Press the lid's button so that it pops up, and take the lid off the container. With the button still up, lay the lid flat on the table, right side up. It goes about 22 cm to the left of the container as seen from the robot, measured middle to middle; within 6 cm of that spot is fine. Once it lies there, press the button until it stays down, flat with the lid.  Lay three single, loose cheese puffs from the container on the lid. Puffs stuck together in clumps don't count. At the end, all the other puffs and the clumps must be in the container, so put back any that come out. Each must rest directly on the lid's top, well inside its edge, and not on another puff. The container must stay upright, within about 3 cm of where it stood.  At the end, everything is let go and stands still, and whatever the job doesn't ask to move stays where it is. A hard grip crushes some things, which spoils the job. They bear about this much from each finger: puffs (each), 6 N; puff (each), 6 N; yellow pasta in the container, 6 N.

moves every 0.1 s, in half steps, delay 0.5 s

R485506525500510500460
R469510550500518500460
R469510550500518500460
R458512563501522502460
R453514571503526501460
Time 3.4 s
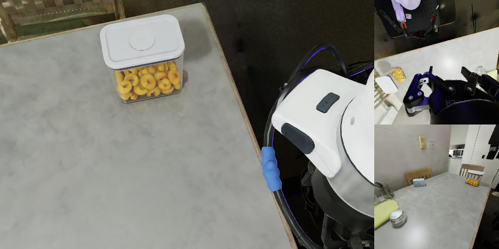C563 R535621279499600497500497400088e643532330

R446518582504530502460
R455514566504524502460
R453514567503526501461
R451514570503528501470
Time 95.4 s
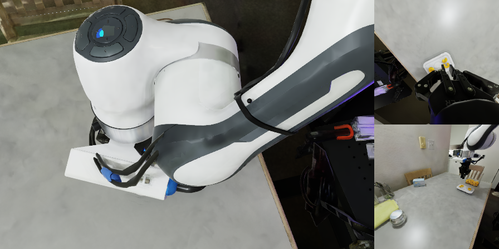C563 R480668316501600500404501526021e580540320

hold
hold
hold
hold
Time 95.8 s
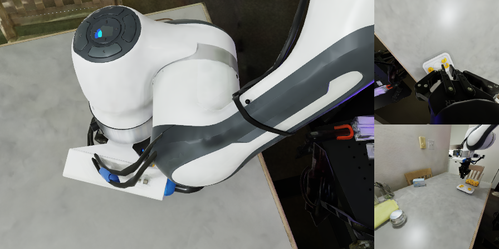C563 R479668316501600500404501526021e580540320

hold
hold
hold
hold
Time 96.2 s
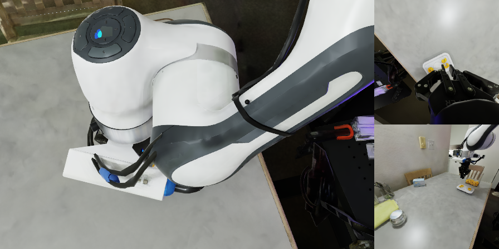C563 R479668316501600500404501526021e580540320

hold
hold
hold
hold
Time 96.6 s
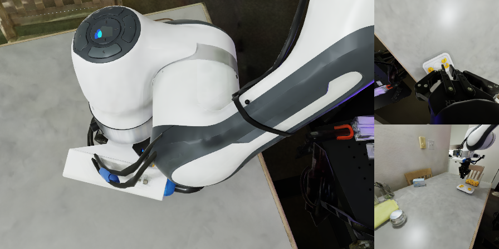C563 R479668316501600500404501526021e580540320

done
